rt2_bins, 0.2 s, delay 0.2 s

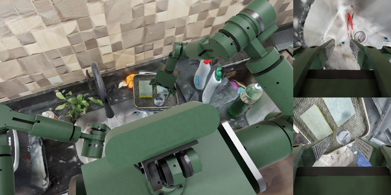R 488 -208 135, 6 10 -99, -71 -69 -11, 69. L 388 159 24, 19 12 -97, 55 -84 0, 43. Base. Camera 17 53 1031, 46 -18 -87, -36 -93 0

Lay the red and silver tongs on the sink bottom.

0 128 128 128 128 128 128 47 128 129 129 128 128 128 123 128 128 128
